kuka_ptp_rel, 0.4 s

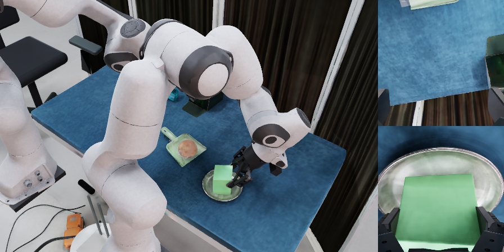R joints -11 20 -10 -133 24 119 -28, 375 -326 56, -35 46 -82, -82 -57 4, 63. L joints -26 -8 -10 -145 24 166 94, 446 -83 255, 47 -19 -86, 31 95 -5, 85. Camera -305 -687 1016, 57 45 -69, 62 -79 0

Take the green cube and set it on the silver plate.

R: PTP_REL {A1 -0.18, A2 0.09, A3 0.16, A4 0.10, A5 -0.04, A6 0.02, A7 0.02}
R: GRIP(62.9)
L: PTP_REL {A1 0.00, A2 0.00, A3 0.00, A4 0.00, A5 0.05, A6 0.00, A7 0.00}
L: GRIP(85.0)
